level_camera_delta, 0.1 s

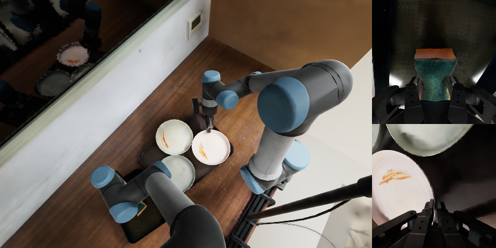R 113 1021 482, 3 91 -42, -6 42 91, 4. L -221 1025 129, 20 96 -18, 66 0 75, 40. Camera 1065, 0 89 45, 100 0 0

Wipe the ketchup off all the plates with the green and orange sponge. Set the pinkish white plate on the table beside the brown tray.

R498461504501500500496 L504443509501484500460
